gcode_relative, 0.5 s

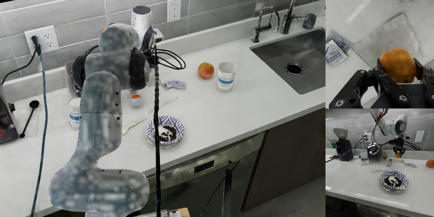R 750 -254 64, 18 -3 -98, 49 87 7, 57. Camera -516 -43 1066, 69 -17 -70, -23 -97 0

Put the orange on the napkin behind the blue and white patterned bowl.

G91 G1 X0.5 Y0.2 Z-19.5 A-0.2 B0.0 C0.0 S15.9
